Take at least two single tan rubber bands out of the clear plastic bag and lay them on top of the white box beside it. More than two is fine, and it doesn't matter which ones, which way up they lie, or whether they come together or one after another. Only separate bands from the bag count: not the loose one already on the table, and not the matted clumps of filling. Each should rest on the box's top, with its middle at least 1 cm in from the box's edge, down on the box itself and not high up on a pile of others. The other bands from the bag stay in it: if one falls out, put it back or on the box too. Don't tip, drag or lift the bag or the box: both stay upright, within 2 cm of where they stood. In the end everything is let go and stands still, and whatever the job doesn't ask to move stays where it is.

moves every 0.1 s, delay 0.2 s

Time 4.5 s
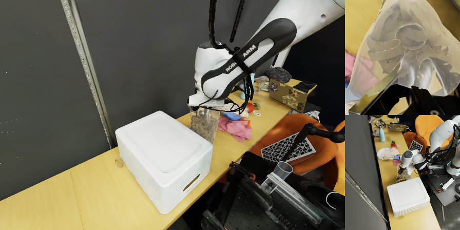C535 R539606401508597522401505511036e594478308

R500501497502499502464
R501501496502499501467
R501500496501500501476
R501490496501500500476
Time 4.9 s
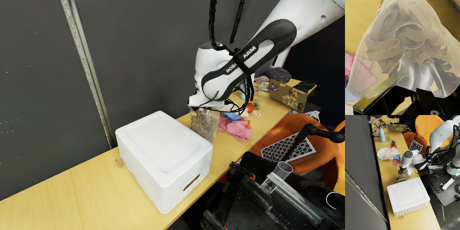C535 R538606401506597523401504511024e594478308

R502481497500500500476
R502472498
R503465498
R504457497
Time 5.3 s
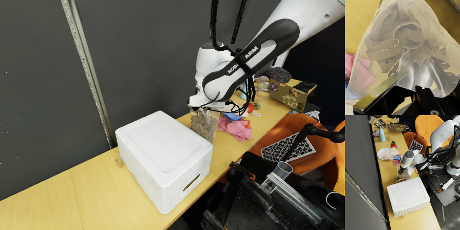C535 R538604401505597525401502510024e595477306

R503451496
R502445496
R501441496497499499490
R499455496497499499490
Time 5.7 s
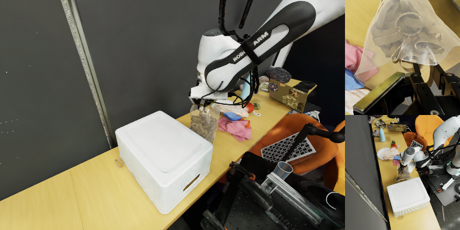C535 R539592401506596526401503512024e599473302

R497472495496499500490
R496487495496499500490
R496496496496499499490
R496499496496499499490
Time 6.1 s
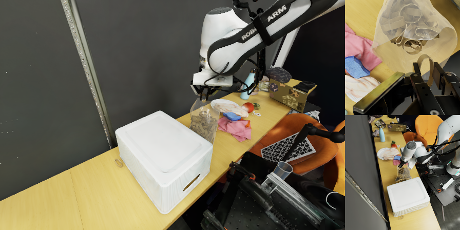C535 R540581401506596527401502512024e602471297

R496499497496499499490
R496498499496499500490
R497497501
R498498503
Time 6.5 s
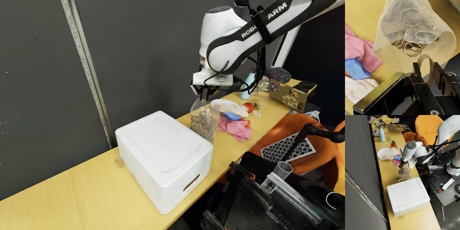C535 R539581399506597525401503511024e602470297

R500501504
R500503503
R501503502
hold
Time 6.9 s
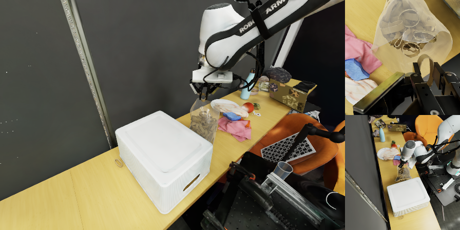C535 R539580400506597523401503511024e602471298

hold
hold
hold
R492499488499494501490
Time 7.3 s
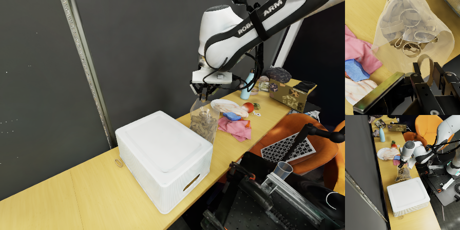C535 R539581400506597523401504511024e601471298

R484499477496488501490
R477499466494483501490
R475499459493481501490
R476500455493480501490
R478501454492479501490
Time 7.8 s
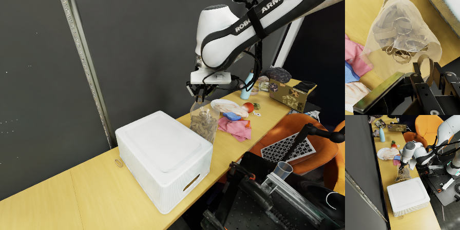C535 R532582394502598519400503497024e601471297

R480505453492479501490
R481508453493480501490
R482512454494481501490
R482516455494483500490
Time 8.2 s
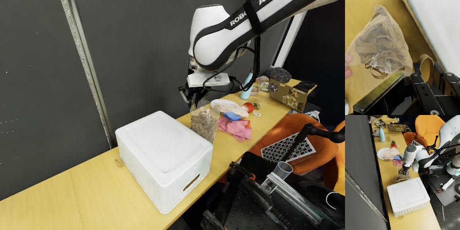C535 R523583382497599510403500476024e600471296

R483520457494484500490
R483524460495484500490
R483528463495485501490
R482532465495485501490
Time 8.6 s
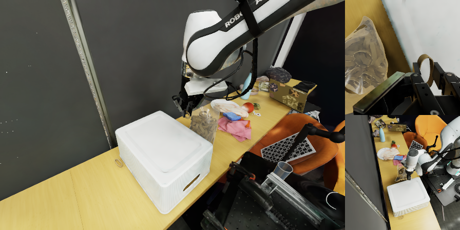C535 R516588370495600503409497459024e598471296

R483536470496488501490
R484540474498490501490
R488538482499494501490
R493535488500497501490
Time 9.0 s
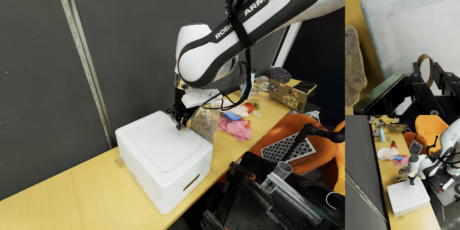C535 R510597360495600496415494447024e594473297

R497527495
R500522498
R501514499
R501508499
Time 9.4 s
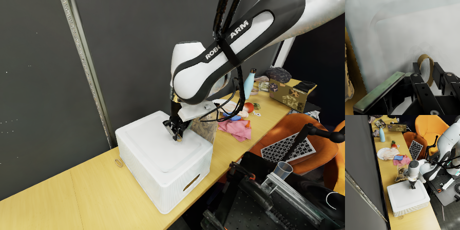C535 R508606357495600494417493445024e591476300

R501504499502500501518
R502501499503500501518
R502501499502500501518
R503500499502500500511
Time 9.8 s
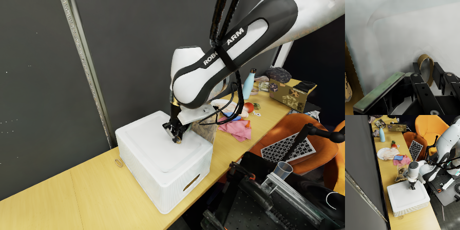C535 R508608357495600495417492445031e590476301

R504484500
R504468501
R509458509501497500500
R515453514501493499500
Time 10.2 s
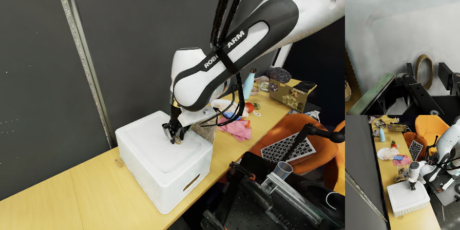C535 R507607357493600496417493445042e591475300

R521455522501490499500
R524460527501488499500
R525465532501487499500
R525468534500486499500
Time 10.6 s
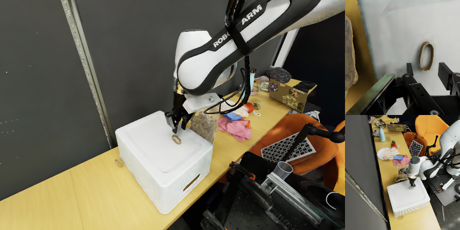C535 R511594363493600499422494438042e595472297

R524473535500486499490
R524476536500486499490
R524481538500485499492
R525485539501484499500
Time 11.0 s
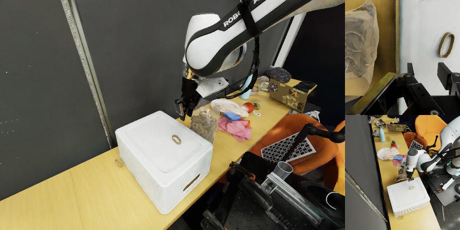C535 R519587373492600501431496428032e599471296

R525490540501484499500
R524494539500485499500
R516497529499489499500
R513500527499490499500
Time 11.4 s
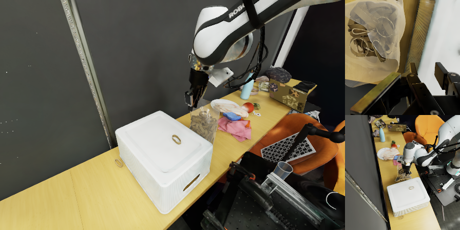C535 R527583385492600504443499418032e601471298

R509502524499491499500
R509502524499492499500
R508502523499493499500
R505501518498495499500
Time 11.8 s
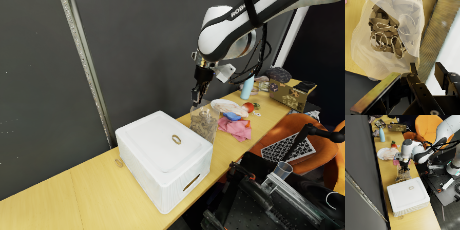C535 R531583391492600505451500413032e602472300

R504501516498496499500
R503501514498496499500
R503501514498496500500
R504501514498496500500
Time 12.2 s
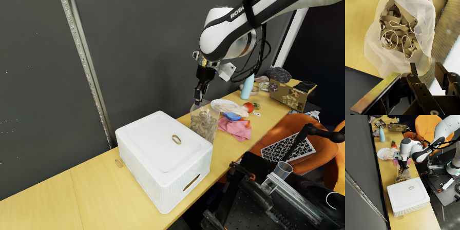C535 R533583395492600505455501411032e602472301

R504501514498497500500
R504500515498497499500
R502500512498498499500
R501500510
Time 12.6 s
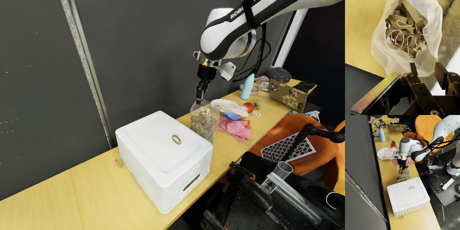C535 R534584397492600505458501409032e602473303

R500501507
R500501506
R500500506
R500500506
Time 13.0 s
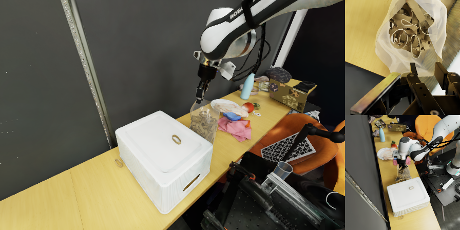C535 R535584398492599506459502409032e601473303

R500500506
R499501504
R498501501
R498500499
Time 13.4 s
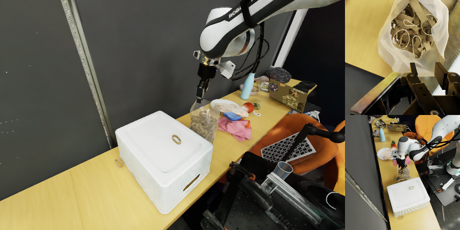C535 R535584400493600504459500409032e601474305

R499500498
R500499498
hold
hold
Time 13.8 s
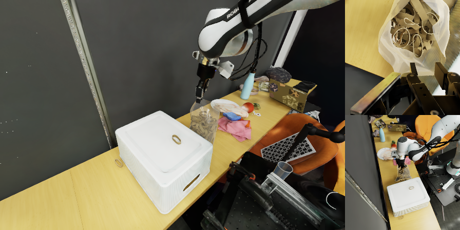C535 R534584400492600503460500409032e601474306

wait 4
R499512500500499502500
R497525501500499504500
R495539502500499506500
R494549504500499507500
R495554504500499505500
R495554505501499503500
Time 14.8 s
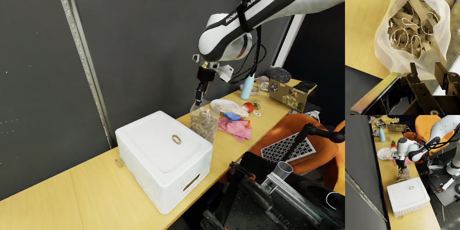C535 R534591400489599502460497408032e600476308

R495545504
R495536504
R497527502
R499522501
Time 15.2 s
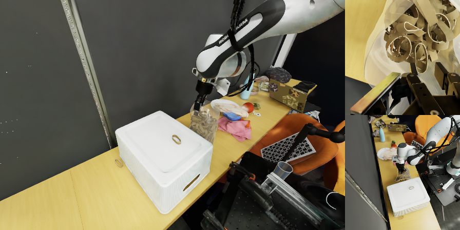C535 R533605400487599500460495408032e597480313

R499515501
R499510501
R499506501
R499504501
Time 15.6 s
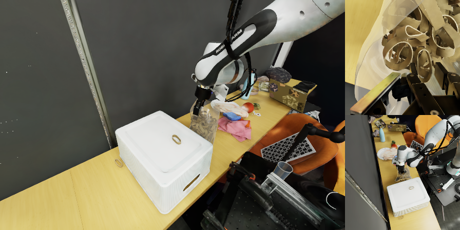C535 R533609400487599500461495408032e596481315

R499504501502499502468
R499504501502500501468
R500503500501500501470
R500502500500500500479
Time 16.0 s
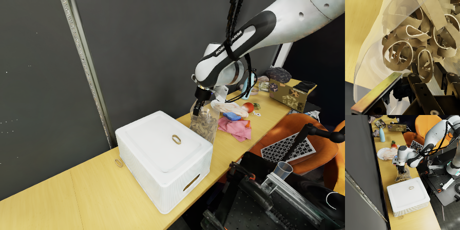C535 R533610400486599502461496408021e596482316

R505493498500500500479
R509486496500500500479
R512471495
R514458494
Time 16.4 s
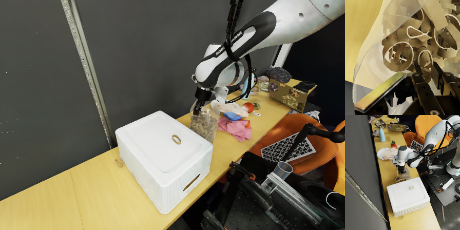C535 R533609400486599502461496408021e597481315

R511442493
R508431491
R504429490
R501431491
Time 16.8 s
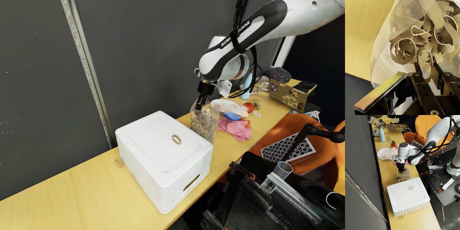C535 R535598401485599504461498408021e600477310

R501451493
R501470494
R502487495497501498490
R502495496497502498490
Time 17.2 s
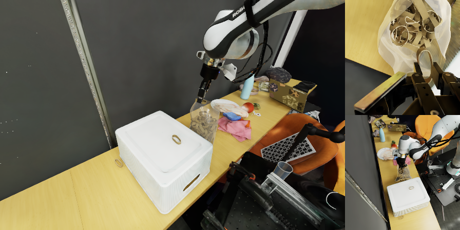C535 R535582400484599504462498407021e603473304

R502496497497502498490
R502496498498502498490
R501495499
R501495501
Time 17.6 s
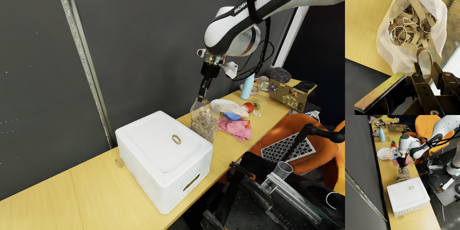C535 R536582399485599503462497408021e603472303

R501496501
R501498501
hold
R502501501
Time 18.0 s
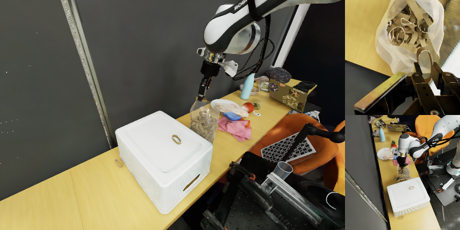C535 R535581399485599502461496408021e603472303

hold
hold
hold
hold
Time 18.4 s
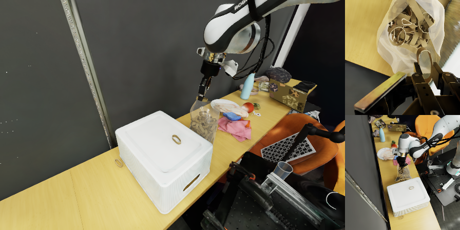C535 R536581399486599502461497408021e603472303

hold
R488501493
R477501486499500499490
R466501480499499498490
R459501477498499497490
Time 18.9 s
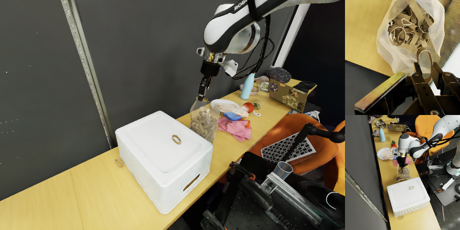C535 R534581398487599502461497408021e603472303

R457503477498500497490
R457506480498500497490
R458511482
R458514483498500498490
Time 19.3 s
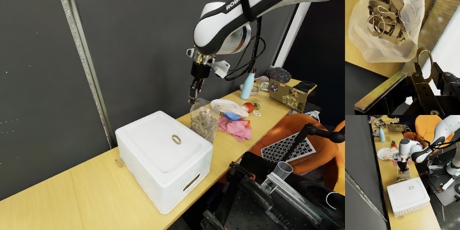C535 R523581389490599501461497408021e600473302

R459518483498500498490
R460521483498500497490
R461524484
R461526484
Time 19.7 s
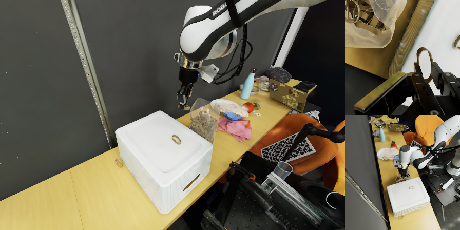C535 R511585383492600500461497408021e595475304

R462529486499500498490
R463531487
R465535490499500499490
R467539492
